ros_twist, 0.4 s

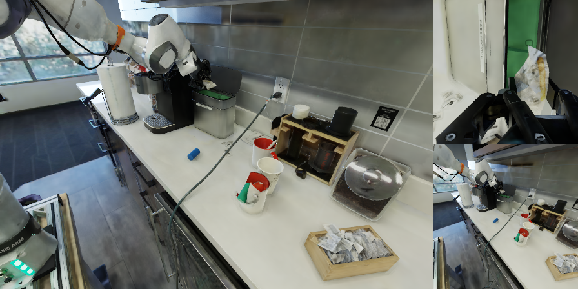R 772 156 279, 66 15 -74, 72 13 68, 39. Camera 246 -573 521, 53 65 -54, 78 -62 1

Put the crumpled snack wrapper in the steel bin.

twist: {linear: {x: 0.049, y: 0.044, z: -0.015}, angular: {x: -0.02, y: -0.05, z: 0.03}}
gripper: {position: 0.000}
